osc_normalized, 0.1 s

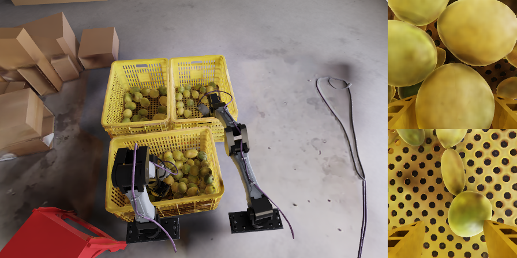R 599 -66 75, 29 35 -89, 69 -72 -7, 59. L 208 208 100, 9 -2 -100, -57 -82 -3, 64. Camera -135 43 1158, 54 -3 -84, -8 -100 -1

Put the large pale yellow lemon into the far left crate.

[0.014, 0.002, 0.060, 0.009, -0.011, -0.010, -0.30, 0.000, 0.000, 0.000, 0.000, 0.000, 0.000, 0.14]
